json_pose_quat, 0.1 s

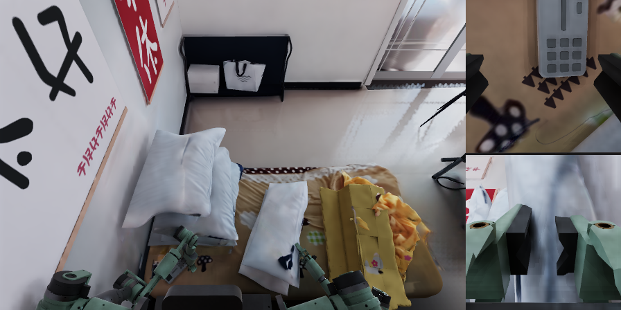R 422 -436 180, 88 48 -6, -4 -6 -100, 14. L 348 213 123, -2 27 -96, 67 72 19, 71. Camera -109 -61 1609, 65 0 -76, 0 -100 0
{"right": {"position": [0.422, -0.436, 0.180], "rotation": [0.583, -0.633, 0.362, -0.358], "gripper": 0.014}, "left": {"position": [0.348, 0.213, 0.123], "rotation": [0.059, -0.352, -0.926, -0.124], "gripper": 0.071}}

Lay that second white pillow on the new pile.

{"right": {"position": [0.421, -0.437, 0.174], "rotation": [0.580, -0.637, 0.367, -0.351], "gripper": 0.000}, "left": {"rotation": [0.058, -0.352, -0.926, -0.124], "gripper": 0.075}}
